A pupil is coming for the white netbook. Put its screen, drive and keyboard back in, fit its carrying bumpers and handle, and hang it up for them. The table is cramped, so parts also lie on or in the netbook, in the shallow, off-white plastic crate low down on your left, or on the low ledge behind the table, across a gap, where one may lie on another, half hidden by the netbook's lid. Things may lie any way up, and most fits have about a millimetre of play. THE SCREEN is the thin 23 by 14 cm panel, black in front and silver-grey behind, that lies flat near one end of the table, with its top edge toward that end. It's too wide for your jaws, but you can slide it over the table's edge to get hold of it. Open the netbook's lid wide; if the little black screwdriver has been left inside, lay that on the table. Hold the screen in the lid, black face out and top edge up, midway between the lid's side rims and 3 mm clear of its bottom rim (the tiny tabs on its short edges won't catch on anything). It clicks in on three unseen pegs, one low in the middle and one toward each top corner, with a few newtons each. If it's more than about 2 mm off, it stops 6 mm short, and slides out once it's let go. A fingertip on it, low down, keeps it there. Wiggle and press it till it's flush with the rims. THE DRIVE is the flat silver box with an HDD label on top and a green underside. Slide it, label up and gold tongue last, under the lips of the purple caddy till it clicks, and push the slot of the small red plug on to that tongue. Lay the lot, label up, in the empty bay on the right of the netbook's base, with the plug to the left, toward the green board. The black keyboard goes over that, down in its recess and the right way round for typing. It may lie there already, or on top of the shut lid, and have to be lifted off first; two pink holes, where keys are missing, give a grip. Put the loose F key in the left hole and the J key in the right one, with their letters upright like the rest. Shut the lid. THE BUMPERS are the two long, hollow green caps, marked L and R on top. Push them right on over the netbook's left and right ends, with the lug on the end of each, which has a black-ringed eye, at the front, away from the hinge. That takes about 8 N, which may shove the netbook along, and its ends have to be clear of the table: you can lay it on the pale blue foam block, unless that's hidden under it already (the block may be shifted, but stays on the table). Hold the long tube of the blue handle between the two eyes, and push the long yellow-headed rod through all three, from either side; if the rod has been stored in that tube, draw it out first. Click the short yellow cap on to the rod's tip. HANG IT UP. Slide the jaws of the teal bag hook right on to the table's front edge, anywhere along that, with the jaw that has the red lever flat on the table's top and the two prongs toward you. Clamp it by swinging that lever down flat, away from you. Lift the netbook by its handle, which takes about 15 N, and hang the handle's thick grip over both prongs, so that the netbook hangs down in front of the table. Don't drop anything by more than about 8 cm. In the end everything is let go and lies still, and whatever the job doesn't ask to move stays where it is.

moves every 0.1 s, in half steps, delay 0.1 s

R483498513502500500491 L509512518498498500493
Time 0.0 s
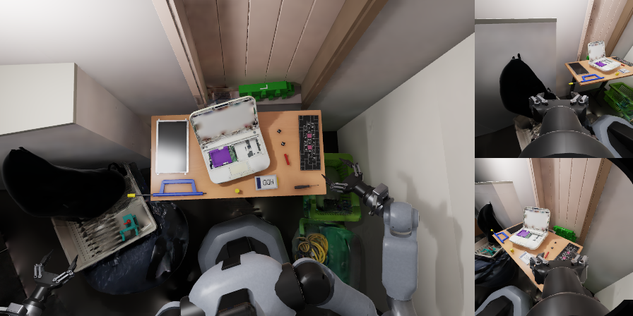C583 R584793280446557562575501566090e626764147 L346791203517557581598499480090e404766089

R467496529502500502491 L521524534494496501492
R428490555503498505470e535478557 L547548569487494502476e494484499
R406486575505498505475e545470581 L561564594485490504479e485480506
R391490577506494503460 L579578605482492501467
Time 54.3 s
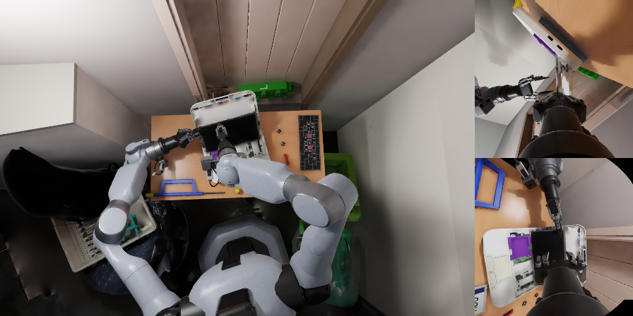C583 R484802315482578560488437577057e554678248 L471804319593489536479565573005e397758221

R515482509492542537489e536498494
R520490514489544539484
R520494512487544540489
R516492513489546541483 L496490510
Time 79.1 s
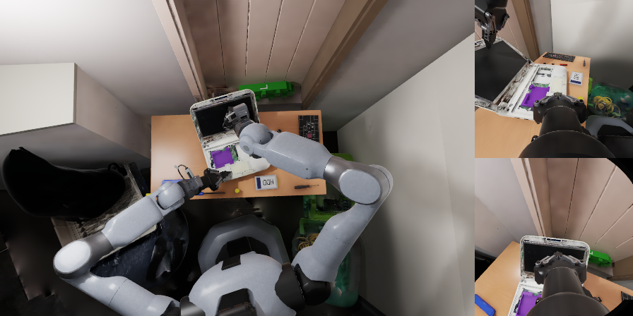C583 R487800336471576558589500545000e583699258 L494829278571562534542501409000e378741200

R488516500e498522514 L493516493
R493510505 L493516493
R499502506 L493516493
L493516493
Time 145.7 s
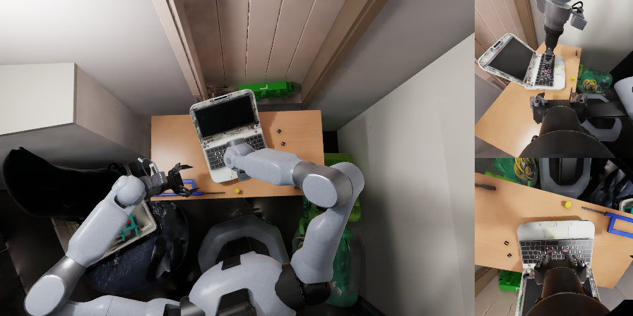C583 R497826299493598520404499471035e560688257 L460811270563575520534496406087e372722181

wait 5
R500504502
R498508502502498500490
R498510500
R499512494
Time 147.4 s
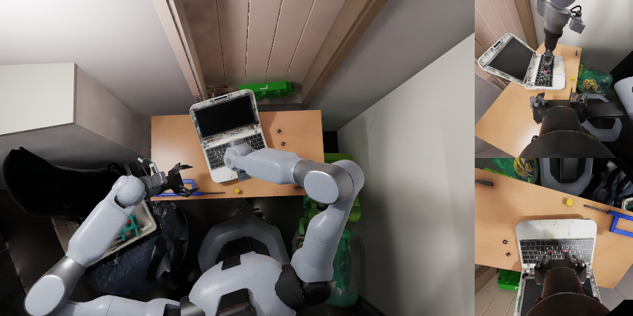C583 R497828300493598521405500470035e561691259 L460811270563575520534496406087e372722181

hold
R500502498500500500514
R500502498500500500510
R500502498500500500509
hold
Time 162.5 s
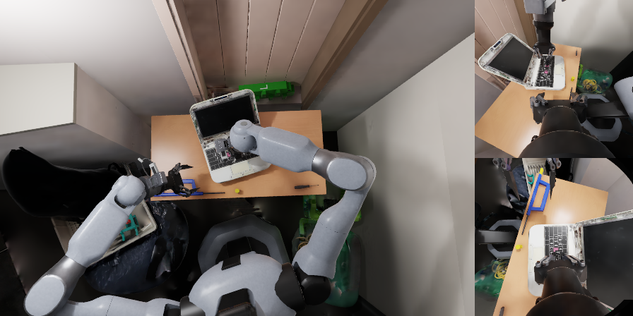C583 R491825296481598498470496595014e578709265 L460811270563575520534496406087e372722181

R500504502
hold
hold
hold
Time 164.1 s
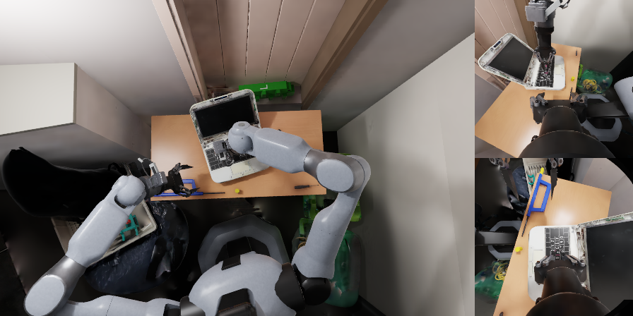C583 R490827295481598498470496595014e571703265 L460811270563575520534496406087e372722181

R502508500e481484495
R502506500e481484495
R506502503
hold
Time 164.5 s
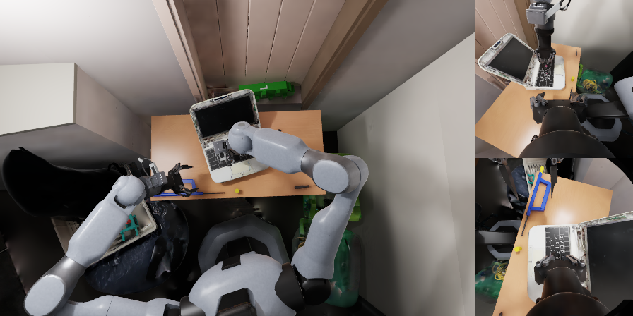C583 R491828295481598498470496595014e569701264 L460811270563575520534496406087e372722181

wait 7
R500500500500500500514
R500500500500500500507
R500500500500500500505
hold
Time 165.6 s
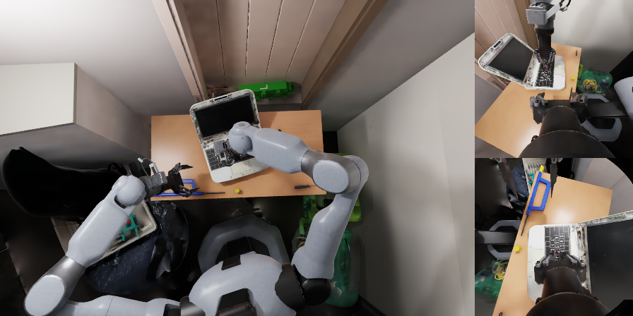C583 R491828295481598498470496595021e569701264 L460811270563575520534496406087e372722181

hold
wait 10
R502480500500498498500
R504460501
R537454521505486493500
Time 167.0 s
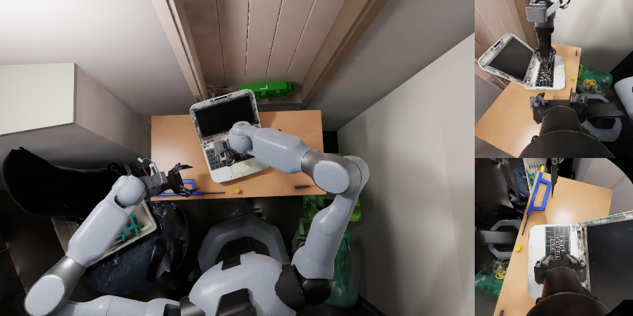C583 R491826295481598498469496595021e569699263 L460811270563575520534496406087e372722181

R572464539508474487500e505458472
R600484556509470485500e512472478
R609498563511470484500
R613506560509470483506
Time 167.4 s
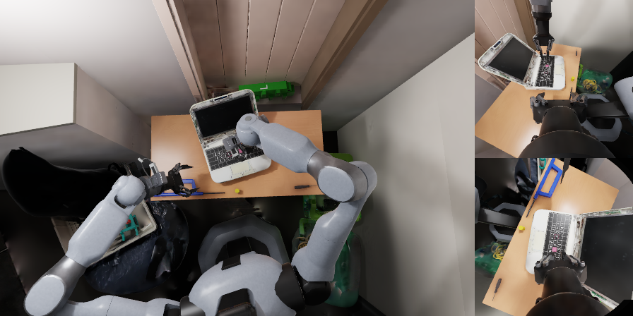C583 R506821304490600501451494587021e571694259 L460811270563575520534496406087e372722181

R611506560509470483506
R611506562509470483505
R611506560509470483500
R611510560509470483500e537514498
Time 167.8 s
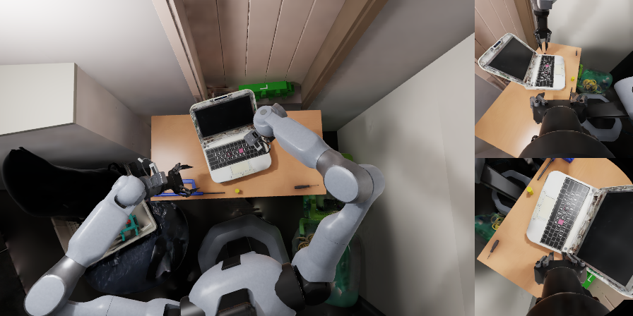C583 R529822316501600507431496572026e575693258 L460811270563575520534496406087e372722181

R610512559509470485500e539518499
R571540537506480489500
R535564518505490493500
R510560502501494496500
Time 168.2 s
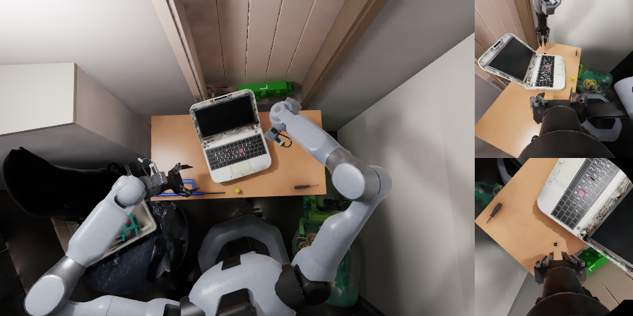C583 R546828326509599514419499558026e580697258 L460811270563575520534496406087e372722181

R507540497
R500514502
R500504502
R499500504
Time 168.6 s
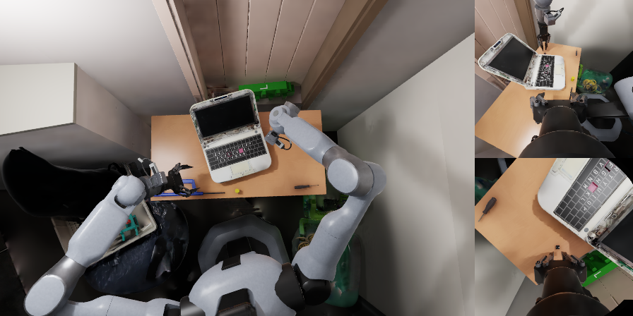C583 R548835325509599513418500557026e578700261 L460811270563575520534496406087e372722181

hold
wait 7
R498502498
R497504495
R495508493
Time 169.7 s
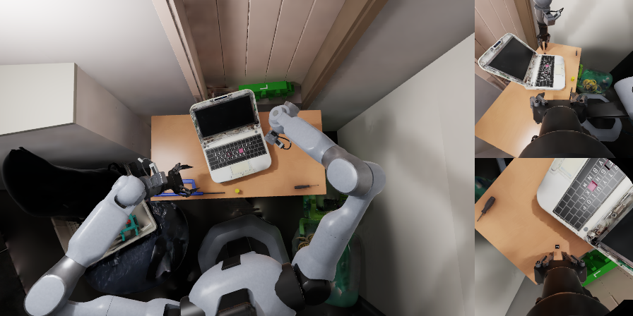C583 R548835326510599514418500557026e578700261 L460811270563575520534496406087e372722181

R495508491
R493508491498502500500
R493508493
R493508491
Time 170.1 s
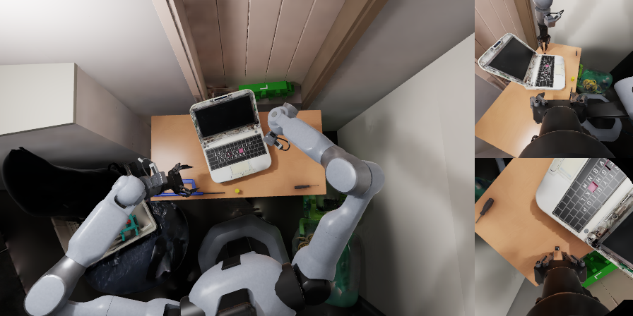C583 R547836325510599514418500557026e577701261 L460811270563575520534496406087e372722181

R497506493
R495508493
R497510493
R497512493
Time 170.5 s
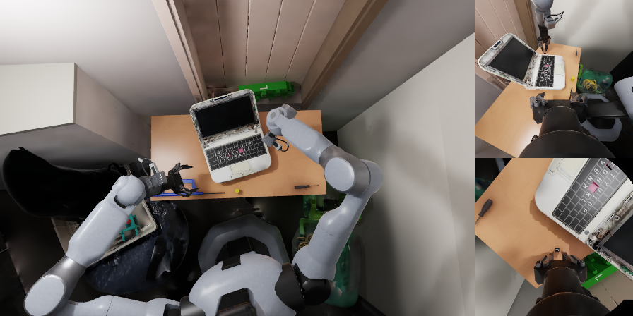C583 R546838324510599514418500558026e577701262 L460811270563575520534496406087e372722181

R497510493500502500500
R499510496
R497510495
R498508498
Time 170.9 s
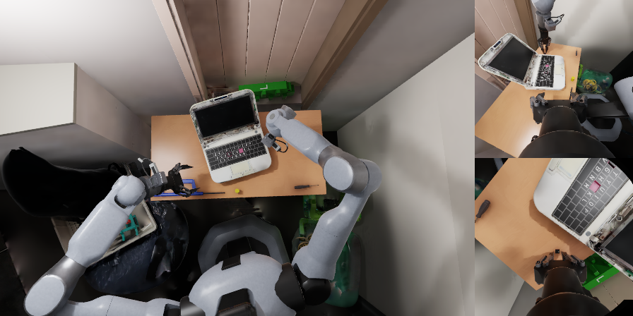C583 R546840324510598514419500558026e576702263 L460811270563575520534496406087e372722181

R498506500
R498506500
R498510498
R500500500
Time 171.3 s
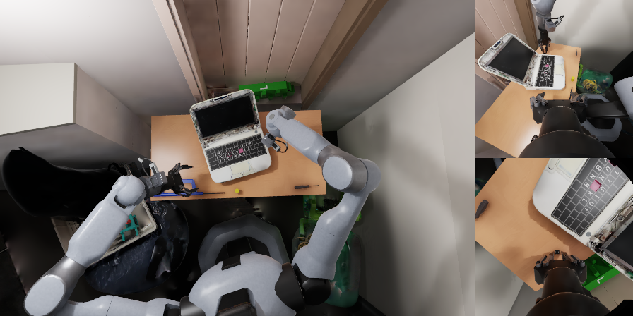C583 R546840324510598514419500558026e576703263 L460811270563575520534496406087e372722181

R500500500
hold
hold
R501500492
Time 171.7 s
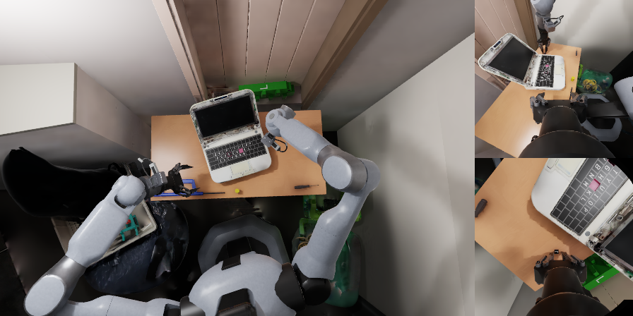C583 R546840325510598514419500558026e576703263 L460811270563575520534496406087e372722181

R502500486
R502500488498500500474
R503500494498500500474
R502500498500500500483
R502500498500502500487
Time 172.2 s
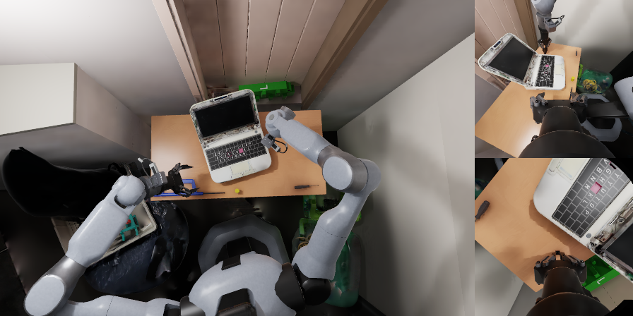C583 R546840323510599514419501558014e576702263 L460811270563575520534496406087e372722181

R502500498500502500487
R502500498500500500487
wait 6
R500478500500494500490
R500456500500486500490
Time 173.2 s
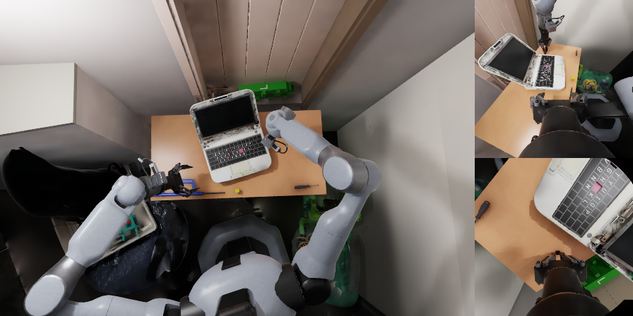C583 R546840323510599514418501558014e576702262 L460811270563575520534496406087e372722181

R485448495500464500490
R472454487500446500490
R461468479500440500490
R459480477502440500490
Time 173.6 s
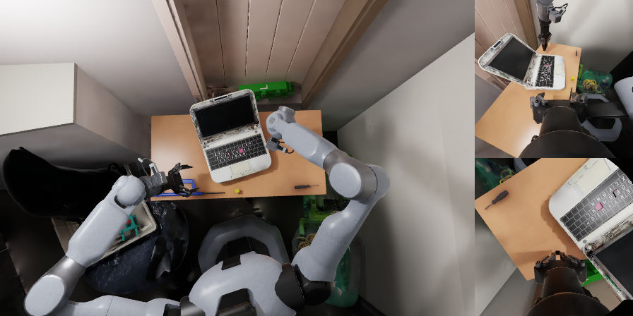C583 R542831322506598516405501531014e579696258 L460811270563575520534496406087e372722181

R458488472500440500490e522494488
R460486473500440500490e526500488
R453484476500438502490
R454484474500438500490
